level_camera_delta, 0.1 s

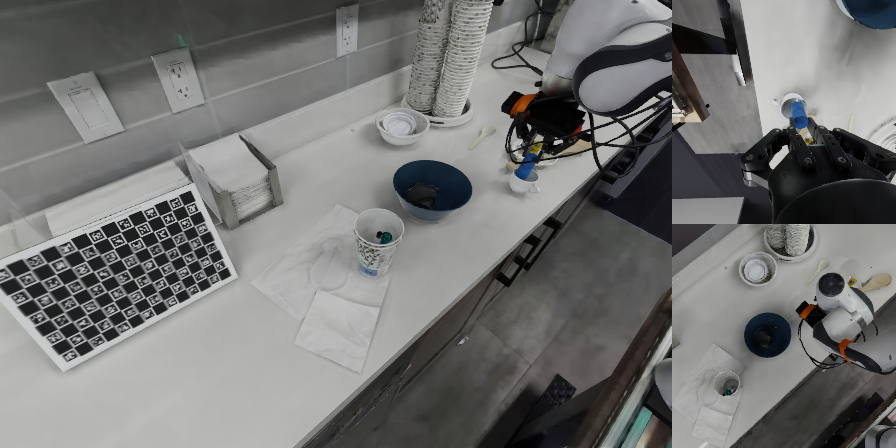R 457 463 639, 15 98 13, -63 0 78, 28. Camera 567, 0 74 67, 100 0 0

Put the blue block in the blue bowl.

R487444492491487508472
